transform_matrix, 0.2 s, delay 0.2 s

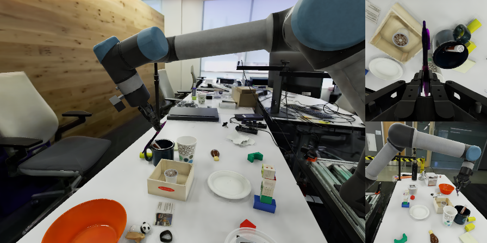R 687 7 210, -33 -33 -89, 70 -71 0, 8. Camera 445 553 437, 24 -91 -34, -97 -26 1
matrix: 0.634 0.701 -0.328 0.687 0.620 -0.713 -0.326 0.007 -0.462 0.003 -0.887 0.210; gripper: 0.008

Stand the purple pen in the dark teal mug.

matrix: 0.505 0.705 -0.498 0.654 0.486 -0.709 -0.511 -0.086 -0.713 0.016 -0.701 0.224; gripper: 0.000
